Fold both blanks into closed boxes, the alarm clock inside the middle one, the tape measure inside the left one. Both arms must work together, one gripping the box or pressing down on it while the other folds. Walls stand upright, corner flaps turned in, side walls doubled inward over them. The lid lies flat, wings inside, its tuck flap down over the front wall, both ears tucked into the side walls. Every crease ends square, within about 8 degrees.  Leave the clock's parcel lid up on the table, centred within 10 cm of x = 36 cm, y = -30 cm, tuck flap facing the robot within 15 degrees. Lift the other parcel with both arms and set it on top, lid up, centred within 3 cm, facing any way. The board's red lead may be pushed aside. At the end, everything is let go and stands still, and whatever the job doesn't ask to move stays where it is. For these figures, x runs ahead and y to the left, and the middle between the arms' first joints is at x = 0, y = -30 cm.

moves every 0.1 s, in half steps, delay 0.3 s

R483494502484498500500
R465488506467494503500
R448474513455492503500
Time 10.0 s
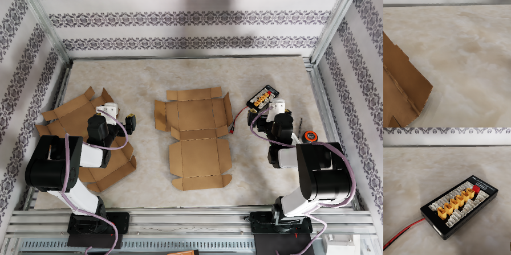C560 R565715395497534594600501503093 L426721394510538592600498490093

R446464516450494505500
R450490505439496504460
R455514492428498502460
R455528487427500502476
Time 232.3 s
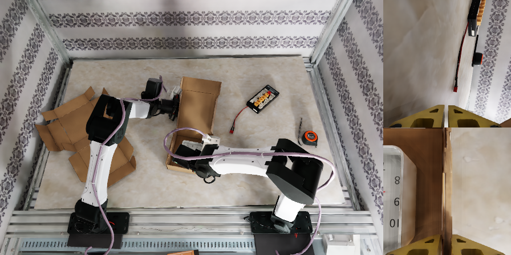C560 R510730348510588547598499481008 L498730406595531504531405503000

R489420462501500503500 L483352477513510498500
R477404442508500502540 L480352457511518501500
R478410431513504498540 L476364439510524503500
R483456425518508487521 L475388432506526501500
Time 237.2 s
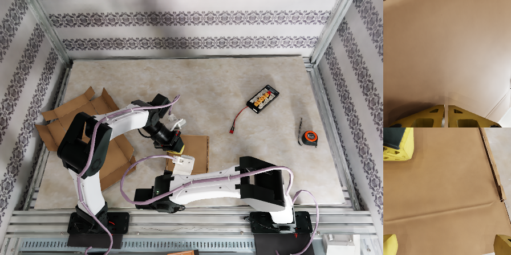C560 R491718330518574565598496479069 L487725355558577474571437469000

R494500499 L494514503502496505500
L494514503502494505500
L494514503502496505500
L494514503502496505500
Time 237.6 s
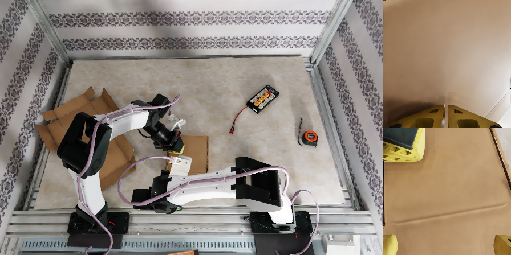C560 R488718331516572567598499479069 L487725355558577474571437469000

L494514503502496505500
R508520486500482500500 L494514503502496505500
R511540474500466500500 L494514503502496505500
R519552469500462500500 L494514503502496505500
R509536475499464506500 L494514503502496505500
R492520494500482513500 L494514503502494505500
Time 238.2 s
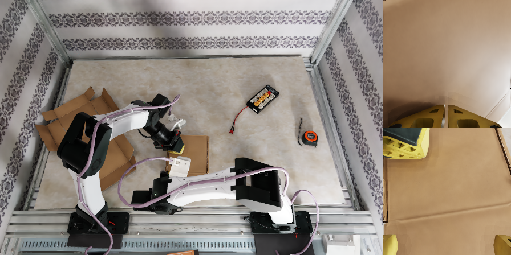C560 R488721330514572568599497483069 L487725355558577474571437469000

R493518505501496512500 L494514503502494505500
R495526513497502510500 L494514503502496505500
R506532519497504505500 L494514503503496506500
R511538522 L494514503503496506500
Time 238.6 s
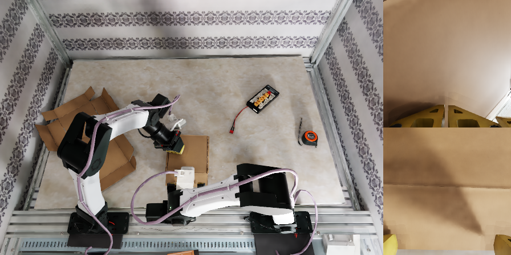C560 R491729326505571570600495498069 L487725355558577474571437469000

R513544527 L494514503502496505500
R515546535494504499500 L494514503502496505500
R517550541492506498500 L494514503502496505500
R518550539491506500500 L491514500501494507500
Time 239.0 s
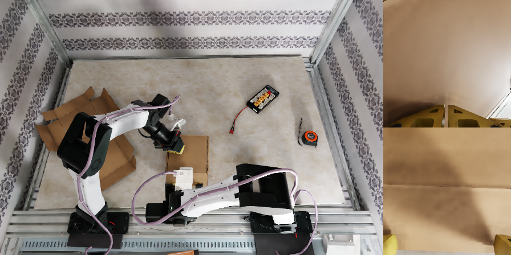C560 R490730327501570571600498500069 L487725356558577474571437469000

R519552533489508499500 L490514497498494508500
R521552529487508500500 L489514492495496509500
R521554532487508500500 L487514491495496509500
R521554534486510501500 L487514491495496509500
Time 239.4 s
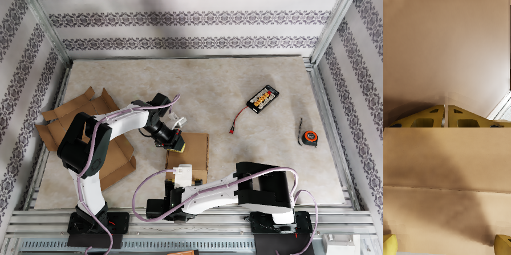C560 R489730330501568573600498501069 L488725357559577477570437467000

R521554532486510501500 L488514489495496509500
R520544522487508500500 L488514489494496508500
R509522500490502502500 L486514488495496509500
R505516496490500502500 L488514489495496509500
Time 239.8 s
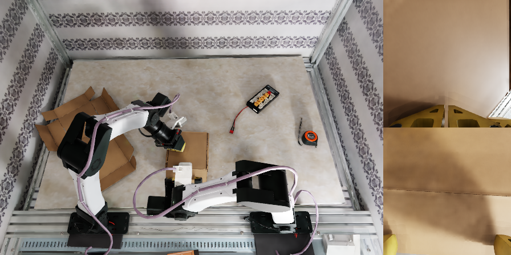C560 R490732334502568573600498500069 L488725358559577478570437467000

R505514496491500500500 L488514489495496509500
R505512496493500501500 L488514489495496509500
R505510496493500501500 L488514489495496509500
R504508497 L486514488495498509500
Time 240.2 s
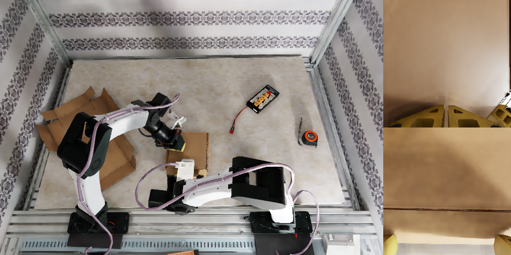C560 R491735336503570571600498497069 L488725358559577478570437467000

R505508498 L488514489495498509500
R505508498 L488514489495498509500
R505508498 L486514488495496509500
R505506498 L486514488495496509500
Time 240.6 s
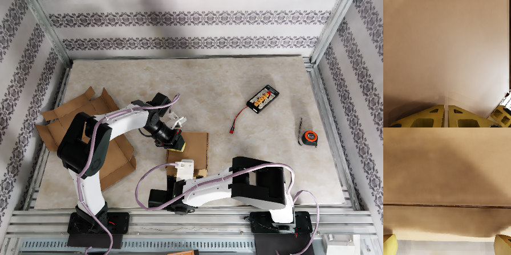C560 R490735335503571570600499498069 L488725358559577478570437467000

R507506499 L488514489495498509500
R507504499 L488514489495498509500
R504502502 L486514488495498509500
L486514488495496509500
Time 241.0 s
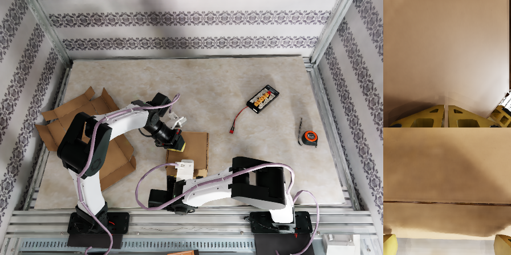C560 R490736335503572569600498498069 L488725358559577478570437467000

R501496503 L488514489495496509500
L486514488495498509500
L486514488495498509500
L486514488495498509500
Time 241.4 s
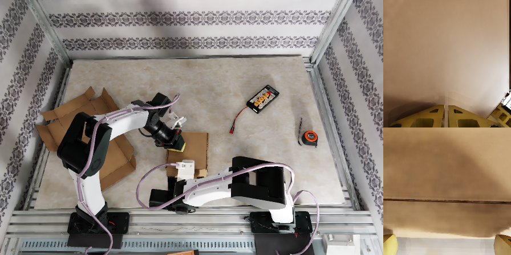C560 R491736335503573569600498498069 L488725358559577478570437467000

L488522484495496509500
L487532482495496509500
R498494508502502501500 L487530482495498509500
R497494514501504503500 L486530484494498511500
R498494512 L486528484492498511500
R496494516 L486528484492498511500
R494494515 L486528484492498511500
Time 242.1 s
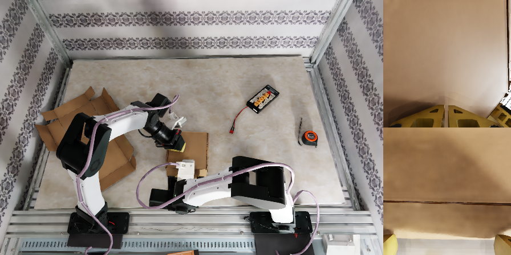C560 R491736335503573569600498497069 L488725358561577479569436467000

R492494514 L486528484492498511500
R494496515 L486528484493498512500
R496498516 L486528484493498512500
R495498513 L486528484492498511500
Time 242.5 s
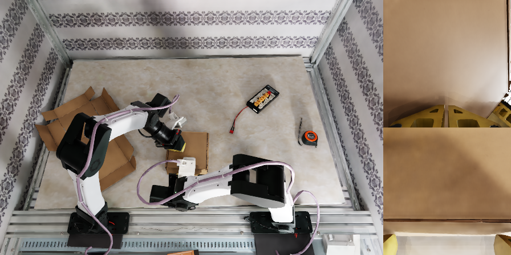C560 R492737338505573568600498496069 L488725358561577479569436467000

R496496512 L486528484492498511500
R496494512 L486528484492498511500
R496492512 L486528484493498512500
R496492512 L486528484493498512500
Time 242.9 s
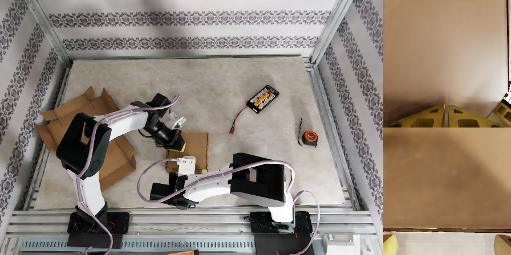C560 R492737338504574568600498496069 L488725358561577479569436467000

R499492511 L486528484492498511500
R499492511 L486528484492498511500
R499492511 L486528484492498511500
R499494511 L486528484492498511500
R499494511 L486528484493498512500
R499492511 L484528483493498512500
R499492511 L478500486494498511500
R497492510 L470470488494496511500
R497494510 L464442492495496509500
R498492508 L464442492495496509500
R499494502 L460422508
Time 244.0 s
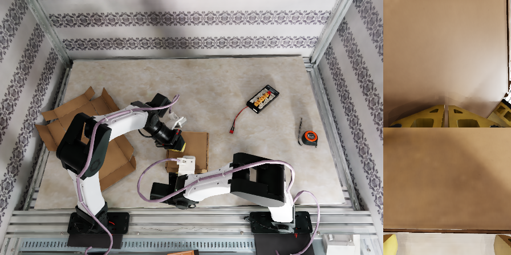C560 R492737339504574567600497497069 L488725358560577479569436467000

R498494495 L454404523
R498496495 L453402529506500497500
R499496493 L443412535506502497500
R500496496 L435426536
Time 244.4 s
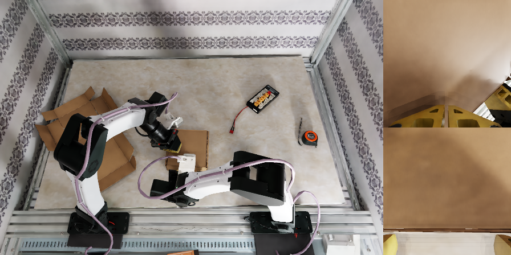C560 R491737341504573568600499495069 L484722357556579476574439471000

R500498496 L426436540501504498500
R500498496 L443454526
R503494515501498498514 L443466522494504503500
R504490534501496498514 L440466523493502505500
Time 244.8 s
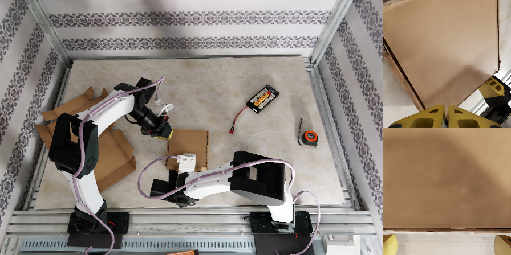C560 R491736341504572569600500495069 L474710367558579481573439469000

R504488552500496500508 L433456537495500504500
R502492547 L446462525
R500498559499496502500 L442470523499494511540
R498504567497494501500 L441478525499486520540
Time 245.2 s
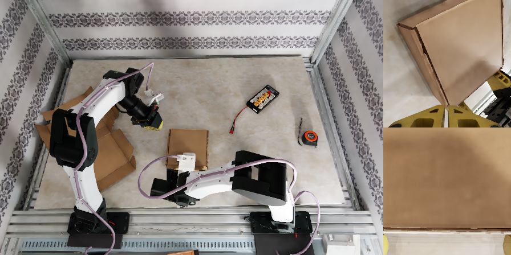C560 R492735343503572569600499497083 L466707374556580481575441470000

R499506574497494501500 L438478535499482522535
R491506584496492503500 L433482541502474526511
R484510585495490504500 L432488538502468530506
R480512571495488504500 L445490530499470527500
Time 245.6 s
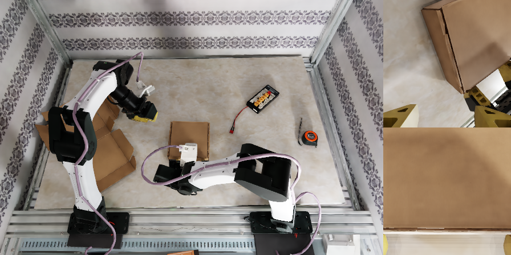C560 R494734352505571570600497496083 L459705379553584485578445470041

R476514578494490506500 L448492533503468529500
R472516582494490506500 L445492539506464531500
R470518577494492506500 L451494537506468526500
R472520582494492506500 L449492545510466528500
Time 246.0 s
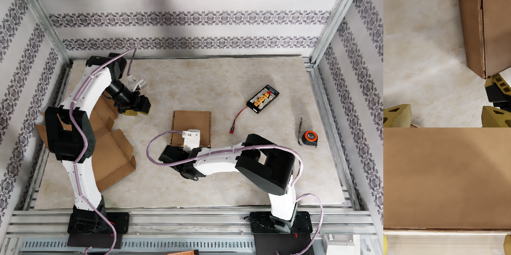C560 R496733365505571571600496497083 L451704385541591493589459479049

R472522587494492506500 L450490551514464528500
R472522578494492506500 L455492546515468526500
R474522583496492507500 L455494546514466528500
R473522588496492507500 L456494549516466529500
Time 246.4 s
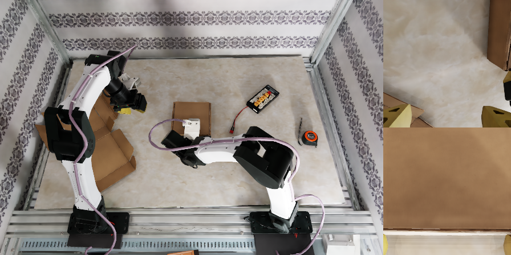C560 R496733375505571570600496497083 L446706388530595498595470489049

R471522580496492507500 L460492545515470526500
R474522586496492507500 L458490548517468527500
R475522589496492507500 L458490553518468530500
R474524582495492509500 L465488549518472526500
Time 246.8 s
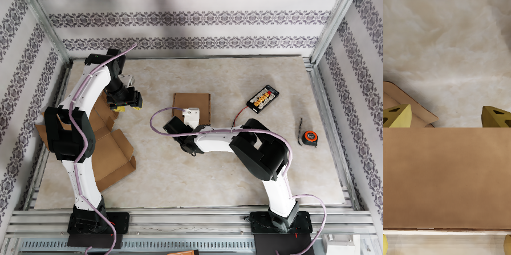C560 R496733387505571570600495497083 L440707392516599504599484501049

R479526586495492509500 L462488550517470527500
R480526589496492507500 L458488548518468530500
R478528579496492507500 L462486545518470526500
R482530584494490506500 L459488546519468528500
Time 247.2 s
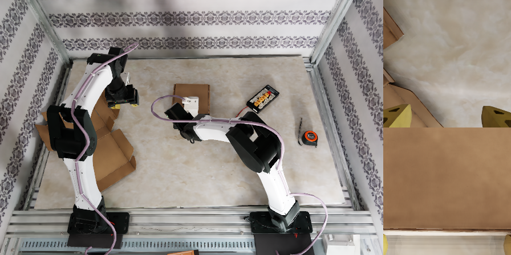C560 R495733398505571570600496497083 L436709397503600509599496511049

R486532586493490505500 L456486549520466531500
R486534577491490504500 L461484547519470528500
R489536580492490502500 L457486547521468529500
R489538580492490502500 L454484548520468531500
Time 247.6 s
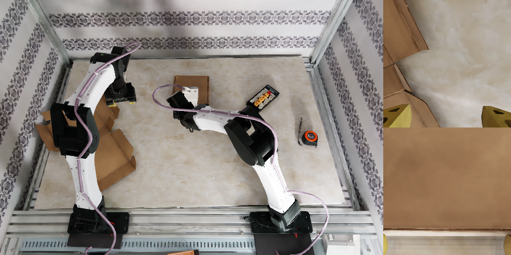C560 R494732412504570571600497498083 L431711402487598513596510524050

R486540568492490502500 L459484542520472526500
R491542559491492504500 L459486544519470528500
R493544551489492503500 L455486542519468533500
R489544533491492504500 L450486551521464536500
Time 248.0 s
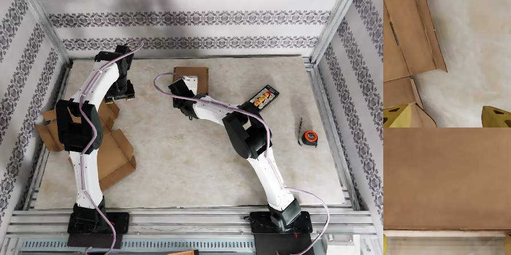C560 R494731423503570572600497498083 L427712406474596515592519534050

R492544516491492504500 L446490546518462539500
R494546503491492504500 L459486526513472527500
R492544502491492504500 L473482508507484517500
R494524481491492504500 L481476492503490511500
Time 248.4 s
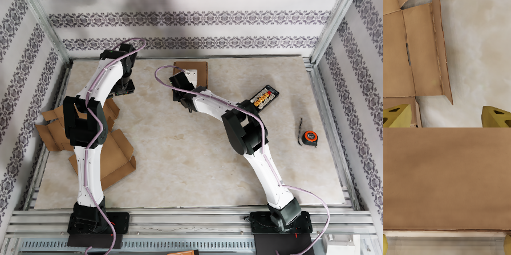C560 R494731429503570571600497498083 L422714414460590518584528547050

R495504459491492504500 L485474494504492509500
R496484444491492504500 L485476494503492506500
R507442454499492511500 L487476495503494506500
R513414464506494514500 L488476493503494506500
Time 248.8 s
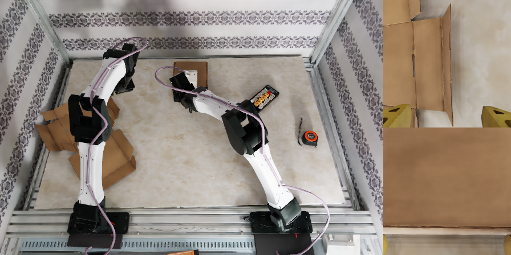C560 R496735426505573569600494499083 L420715417454587517579532553050

R527416467506496514500 L488478496503494506500
R515446485504496514500 L492478498504496505500
R521458486502496513500 L495482502
R533464486501494512500 L496490500
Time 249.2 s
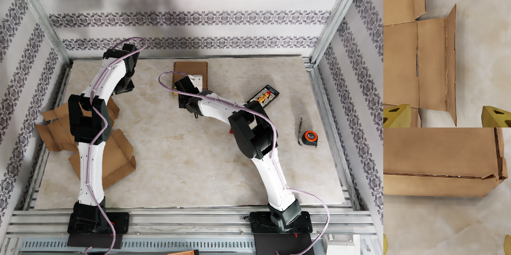C560 R501728418506574567600493500083 L419715416452586516577533554050

R551458477499494511500 L498492499
R533452493502494513500 L498492499
R529450488500494516500 L500492500
R531460476493492517500 L500492500
